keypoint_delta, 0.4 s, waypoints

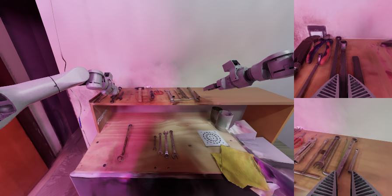R 383 235 650, -21 55 81, 97 1 25, 27. L -242 308 770, 0 55 84, 100 0 0, 14. Base. Camera 611, 0 41 91, 100 1 0

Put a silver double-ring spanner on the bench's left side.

R500500500496500499504500501 L496490497486501499514501499 B500500500
